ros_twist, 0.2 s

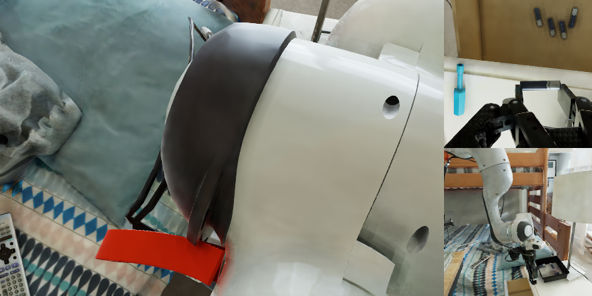R 522 -22 235, 7 -24 -97, -1 97 -24, 44. Camera 135 13 1123, 38 15 -91, 36 -93 0

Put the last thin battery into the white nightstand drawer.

twist: {linear: {x: -0.072, y: -0.072, z: -0.022}, angular: {x: -0.21, y: 0.03, z: 0.11}}
gripper: {position: 0.003}
